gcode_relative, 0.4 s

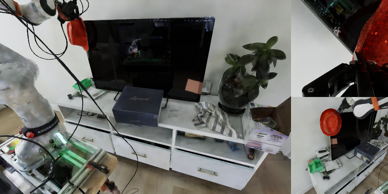R 594 325 837, 84 14 -53, -50 60 -63, 0. Camera -174 -631 906, 71 42 -56, 48 -88 -5

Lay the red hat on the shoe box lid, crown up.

G91 G1 X-59.4 Y2.0 Z8.7 A-0.2 B0.0 C0.1 S0.0
